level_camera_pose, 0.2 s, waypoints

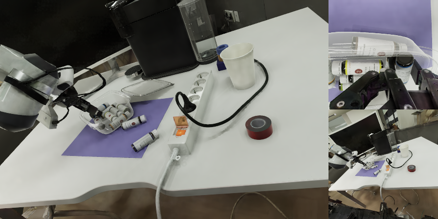R -398 333 662, 17 89 42, -73 -17 67, 30. Camera 374, -21 52 83, 93 38 0
R401583416517589542427483567030

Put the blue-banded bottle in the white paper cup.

R401583415517589542427483566000
